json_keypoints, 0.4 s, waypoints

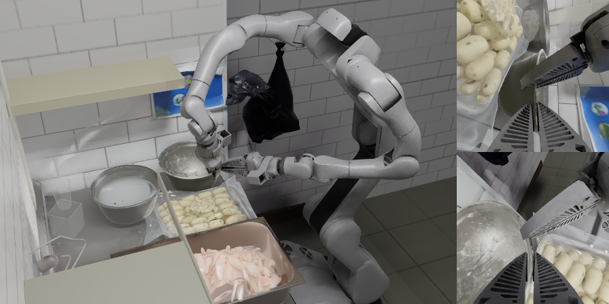R 399 -134 120, -20 -35 -91, -40 88 -25, 12. L 353 -153 135, 68 -67 -28, 20 -20 96, 8. Camera 897 1425 1345, -28 -78 -56, -94 34 0
{"right": {"points": [423.1, -92.1, 230.1, 405.1, -148.2, 124.4, 392.5, -120.1, 116.4]}, "left": {"points": [271.1, -71.9, 168.6, 355.8, -155.7, 148.1, 350.2, -150.1, 121.5]}}

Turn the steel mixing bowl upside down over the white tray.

{"right": {"points": [422.8, -88.1, 240.2, 402.3, -138.5, 132.8, 394.3, -120.9, 127.9]}, "left": {"points": [272.7, -68.0, 176.8, 356.6, -151.4, 153.7, 352.0, -146.9, 131.9]}}
